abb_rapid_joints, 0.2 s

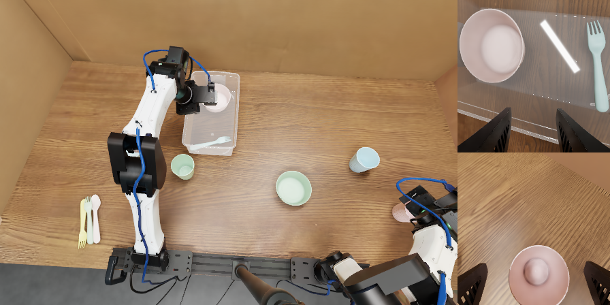R joints -58 73 39 -14 -6 -6, 201 -536 131, 46 -52 -72, -75 -66 0, 93. L joints -4 127 115 -63 12 77, 491 180 133, 24 -23 -94, -97 -15 -20, 41. Camera 29 50 862, 38 1 -92, 6 -100 1
T_ROB_R: MoveAbsJ [-58.4,73.1,38.9,-13.7,-6.5,-5.8], vmax, fine, tool0;
T_ROB_R: g_MoveTo 93.0;
T_ROB_L: MoveAbsJ [-4.0,126.8,115.1,-63.4,12.4,76.9], vmax, fine, tool0;
T_ROB_L: g_MoveTo 41.2;

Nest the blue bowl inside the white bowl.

T_ROB_R: g_MoveTo 93.4;
T_ROB_L: MoveAbsJ [0.8,113.2,97.3,-56.9,8.7,61.1], vmax, fine, tool0;
T_ROB_L: g_MoveTo 41.7;
